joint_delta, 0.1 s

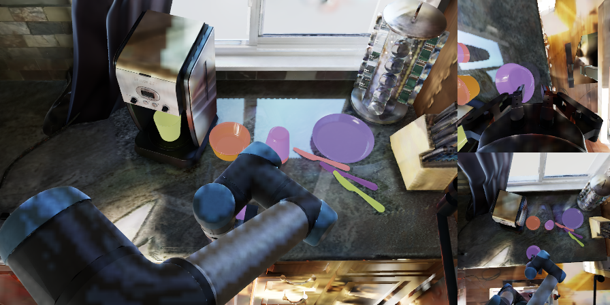R joints -222 -88 119 47 -278 -121, 337 -78 70, 25 -4 -97, -95 17 -25, 39. Camera -85 -101 997, 58 1 -81, 2 -100 0

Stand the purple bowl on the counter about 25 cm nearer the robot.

R502483476541501502540
